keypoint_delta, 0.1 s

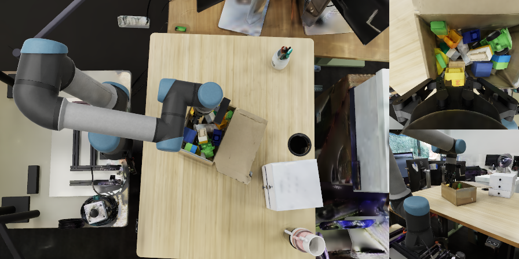R 14 1337 291, -12 99 5, -39 0 -92, 45. Camera 1436, 0 99 16, 100 0 0

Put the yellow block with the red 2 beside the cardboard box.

R502480499484499463516499537
